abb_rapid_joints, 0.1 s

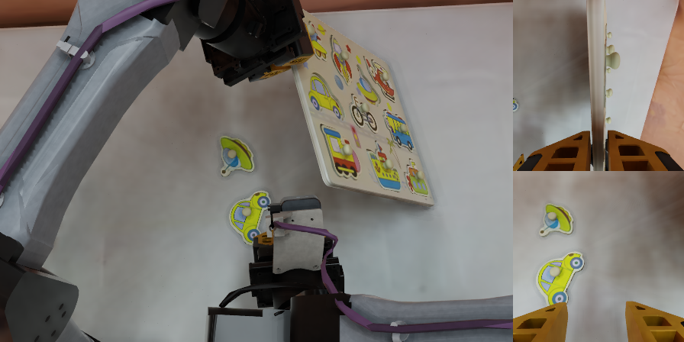R joints 85 77 37 -43 50 79, 146 -35 81, 77 0 -64, 2 -100 3, 35. L joints -32 100 103 -69 24 -47, 304 -40 242, 11 -54 -84, 15 -82 55, 7. Camera -5 15 810, 31 -2 -95, -6 -100 0
T_ROB_R: MoveAbsJ [84.6,77.0,36.7,-42.8,49.9,79.1], vmax, fine, tool0;
T_ROB_R: g_MoveTo 34.9;
T_ROB_L: MoveAbsJ [-32.0,100.4,103.1,-68.7,23.6,-47.4], vmax, fine, tool0;
T_ROB_L: g_MoveTo 6.9;

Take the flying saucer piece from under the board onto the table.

T_ROB_R: MoveAbsJ [74.7,83.9,42.0,-32.2,44.9,68.5], vmax, fine, tool0;
T_ROB_R: g_MoveTo 34.5;
T_ROB_L: MoveAbsJ [-32.0,99.9,102.3,-68.1,24.3,-47.3], vmax, fine, tool0;
T_ROB_L: g_MoveTo 1.5;
